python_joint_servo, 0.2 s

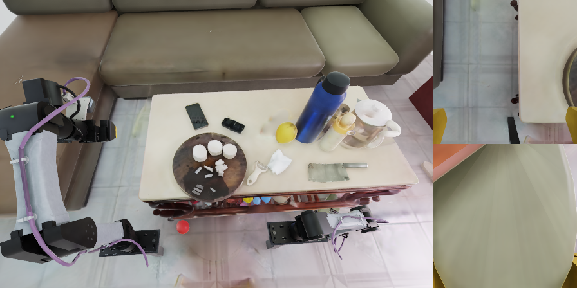R joints -84 202 85 63 -30 -30, 115 -635 51, 55 -46 -70, -68 -73 -5, 79. L joints 14 78 99 -83 7 12, 280 357 763, 48 -1 -88, 0 -100 1, 93. Camera -107 -3 1290, 53 -3 -85, -6 -100 0
right.servo_j([-1.471, 3.525, 1.491, 1.094, -0.525, -0.528])
right.gripper.move(0.079)
left.servo_j([0.239, 1.363, 1.724, -1.446, 0.122, 0.205])
left.gripper.move(0.093)

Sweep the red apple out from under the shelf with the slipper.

right.servo_j([-1.444, 3.582, 1.514, 1.215, -0.436, -0.432])
right.gripper.move(0.039)
